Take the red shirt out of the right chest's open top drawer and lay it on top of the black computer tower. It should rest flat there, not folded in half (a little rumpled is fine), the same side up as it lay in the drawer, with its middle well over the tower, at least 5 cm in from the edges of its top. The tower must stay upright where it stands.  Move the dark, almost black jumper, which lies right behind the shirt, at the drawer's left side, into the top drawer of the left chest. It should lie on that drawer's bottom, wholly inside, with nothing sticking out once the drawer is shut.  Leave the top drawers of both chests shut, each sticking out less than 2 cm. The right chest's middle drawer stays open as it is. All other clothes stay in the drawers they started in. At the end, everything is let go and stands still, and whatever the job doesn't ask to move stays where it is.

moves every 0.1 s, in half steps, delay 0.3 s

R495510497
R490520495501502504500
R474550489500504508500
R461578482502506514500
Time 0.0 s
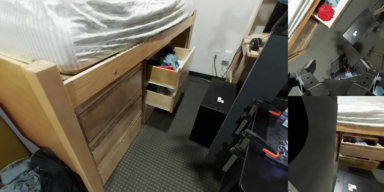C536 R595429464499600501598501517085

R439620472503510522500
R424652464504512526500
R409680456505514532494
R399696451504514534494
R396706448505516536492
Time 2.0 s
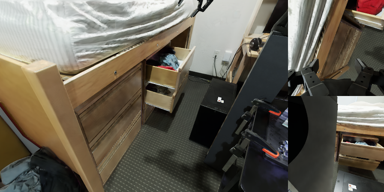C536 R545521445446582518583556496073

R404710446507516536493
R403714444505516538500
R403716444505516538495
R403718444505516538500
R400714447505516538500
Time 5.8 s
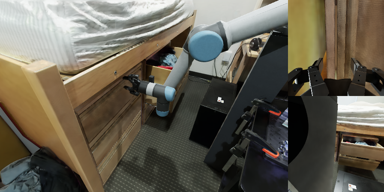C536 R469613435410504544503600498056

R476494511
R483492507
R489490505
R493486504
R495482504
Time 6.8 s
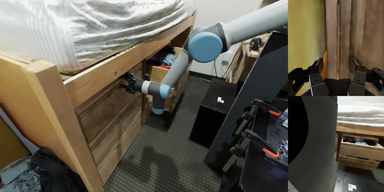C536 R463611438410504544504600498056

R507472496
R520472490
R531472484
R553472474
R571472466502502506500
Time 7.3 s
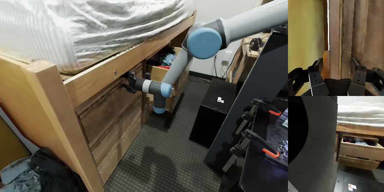C536 R465611437410506543506600498056

R595474454502502506500
R613476445502502506500
R629476438502502506500
R640478432
R647480428
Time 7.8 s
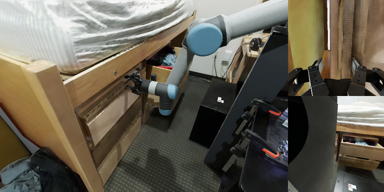C536 R474610433410506543506600498056

R653482426
R653484426
R653486426
R646486429
R640488432
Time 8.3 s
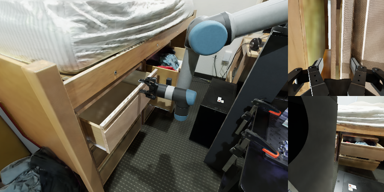C536 R496610422410506544505600498056

R626488439
R613490445
R592490453
R578492462
R558492470
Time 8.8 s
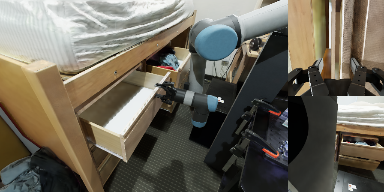C536 R518610412410505544505600499056

R542492479
R527494486499500504529
R516498491499500502529
R512498492499500502529
R512500492499500502529
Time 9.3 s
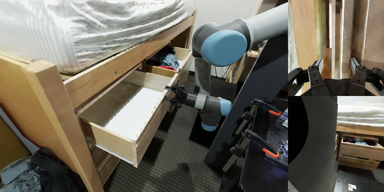C536 R529610406410505544505600499056

R520500490501500502519
R527500486501500502505
R531496484
R535494483
R527494486
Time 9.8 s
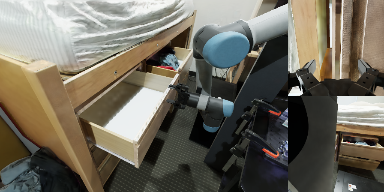C536 R531610405410504544504600499085

R520496490
R513498494
R508498498
R506498498
hold
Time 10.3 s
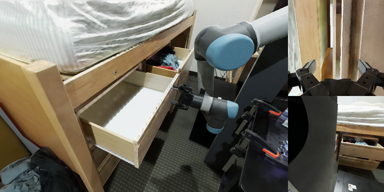C536 R535610403410503544503600499085

hold
hold
hold
hold
hold
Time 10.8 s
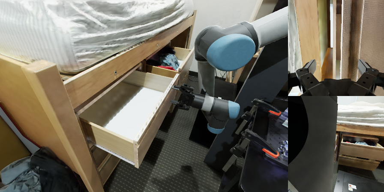C536 R536610403410503544503600499085

R499498504501498496500
R500494508502498491500
R502484520503494476500
R504474532506492465500
R509462550508486445500
R513452563511484432500
R519444576513480419500
R523438583515478412500
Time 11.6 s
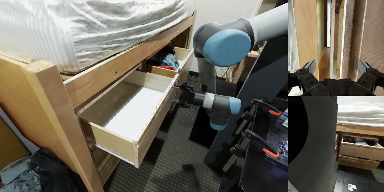C536 R537608405410510543512599500085

R528440598514474410500
R531444610514470410500
R537454629513464412494
R542462644512458417494
R548476665510452422485
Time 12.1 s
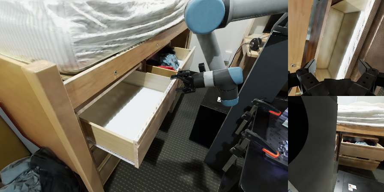C536 R540600418419548535555583512085

R551486683510446428485
R557496700507442433481
R558502712504438436483
R561508722502436439480
R563510728502434439483
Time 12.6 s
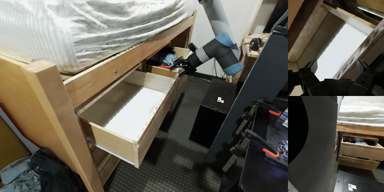C536 R545597439438575524578555531076

R563510729503434441480
R564510731503434441483
R562510732503434441480
R562510732503434441483
R560520712503440447483
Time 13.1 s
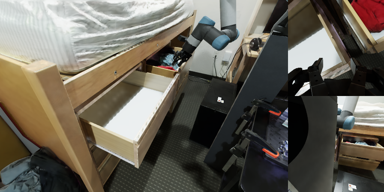C536 R555599476464593508575524561053

R558530691501446454486
R555550659499456463491
R553568632500464471495
R547578601497472478500
R542584577497478484500
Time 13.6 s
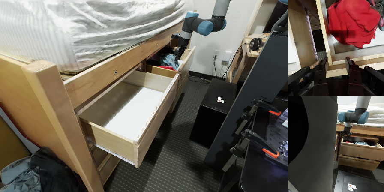C536 R563603504488599502558505581035

R533572555497484489500
R526560538498490492500
R518540524499494496500
R513526515
R507514508
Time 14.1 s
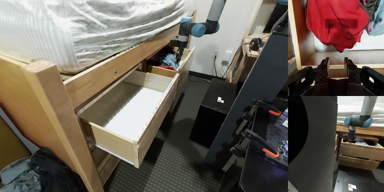C536 R570614520499600500545500589031

R504508505
R503504503
R503502503
R503502503
hold
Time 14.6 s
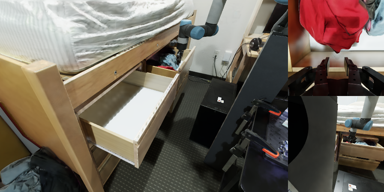C536 R571617521500600500544500590031

hold
hold
hold
hold
R503500497
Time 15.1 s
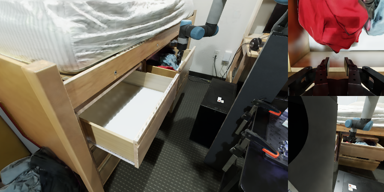C536 R572617522500600500544500590031

R509500495
R516500491
R523500487
R527500486
R530498482
R531498484
R531498484
R535496483
R538496482
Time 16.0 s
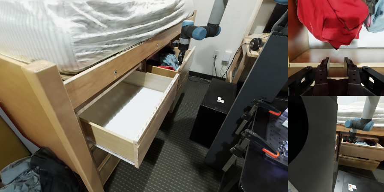C536 R575618520500600500544500590031

R553496474
R564496468
R578494462
R589494456
R591496456
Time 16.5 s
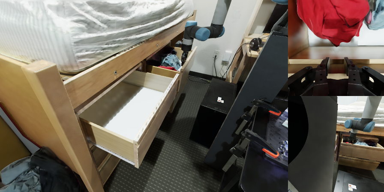C536 R581618517500600500544500590031

R589496456
R580498459
R568498463
R552498472
R539498478
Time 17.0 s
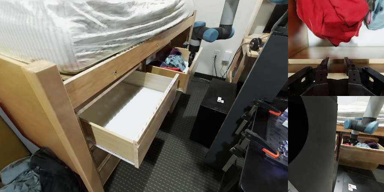C536 R595617511500600500544500590031

R524500484
R515500489
R508500491
R505500494
R503500495
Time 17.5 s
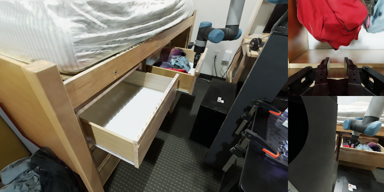C536 R601617507500600500544500590031

hold
hold
hold
hold
hold
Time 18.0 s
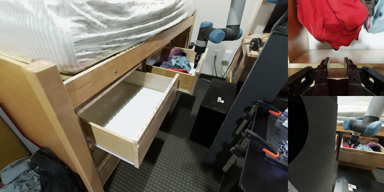C536 R602617507500600500544500590031

hold
R489498505
R480496510500502500500
R453494523500506500500
R427488535500510500500
R390490552500516500500
R363490565500520500500
R352496570500522500500
R349502569502522499500
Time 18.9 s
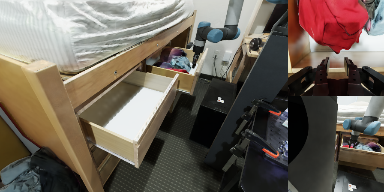C536 R596617509500600499547501588031

R364506562502520499500
R381510555502518499500
R410512540500514500500
R433510529500510500500
R457508517
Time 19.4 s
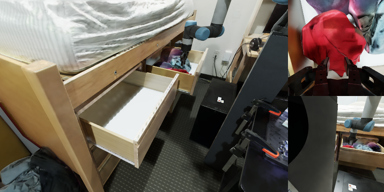C536 R577617518500600499556500583031

R474504510
R485502505
R490502503
R494500502
R496500501
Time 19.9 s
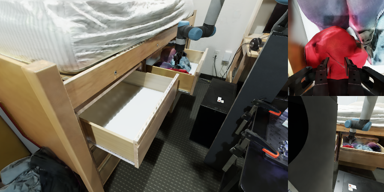C536 R568619522501600500560500580031

hold
hold
hold
hold
R500510500
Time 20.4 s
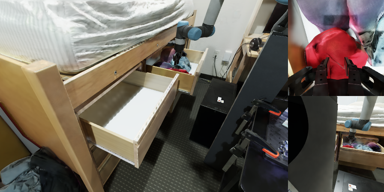C536 R567619522501600499560500580031

R500520500500498500500
R500540500
R498554501501496502500
R498562501
R499564502
R501556502
R501548502
R501532502
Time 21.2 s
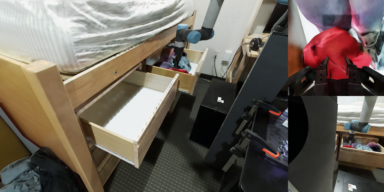C536 R567625522500600499559500581031

R501520502
R501510504502500499469
R501504504502500499469
R501502504502500499469
hold
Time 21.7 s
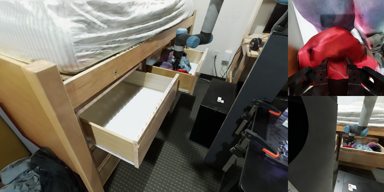C536 R567632522500600499558501581031

R502500499500500500479
R501500498498500499490
R501500498498500499490
R501498498498500499490
hold
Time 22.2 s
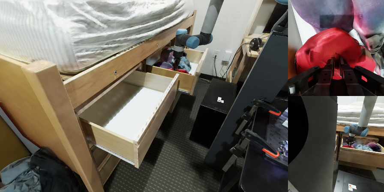C536 R567632523500600500558500581010

hold
hold
hold
R500486500
R500474500
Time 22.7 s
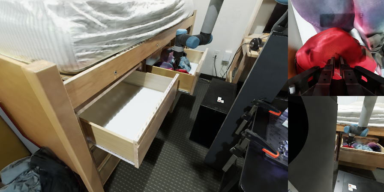C536 R567632522500600499558500581010

R502448499
R502424501
R502404501
R501390502
R501368504
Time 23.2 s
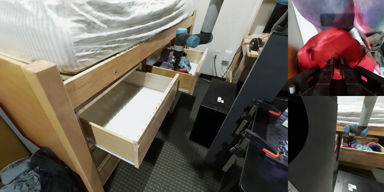C536 R567630522501600499558501581010

R501348504
R506324500502506501490
R512306498502510501490
R525288492502520501490
R534278488502528501490
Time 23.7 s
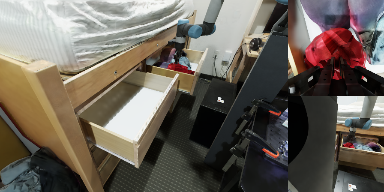C536 R567614522501600499558501581010

R559290480502538499490
R580306474500546500490
R613344466500556500490
R640378460500562500490
R671420452502570499490
